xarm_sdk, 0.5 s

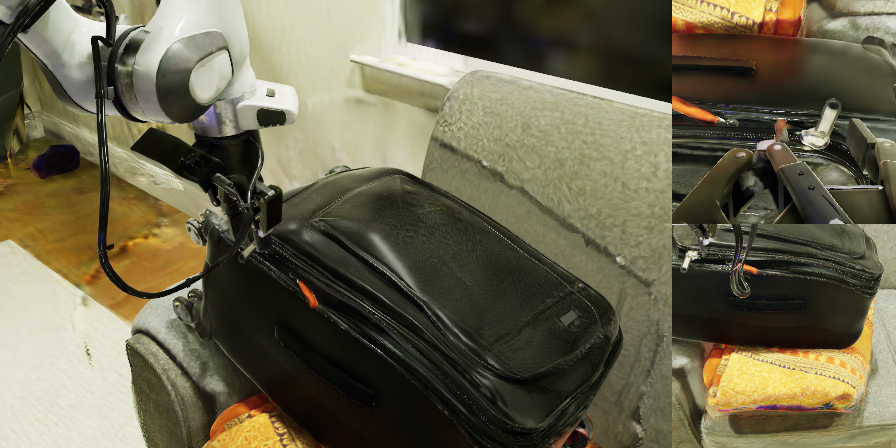R 621 157 426, 17 0 -99, -3 100 0, 48. Camera 112 -534 907, 61 63 -48, 72 -69 0
arm.set_servo_cartesian([621.4, 157.4, 426.4, -179.8, 9.6, -178.3])
arm.set_gripper_position(464)

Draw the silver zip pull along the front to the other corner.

arm.set_servo_cartesian([624.9, 156.9, 413.7, -179.7, 9.7, -178.4])
arm.set_gripper_position(468)
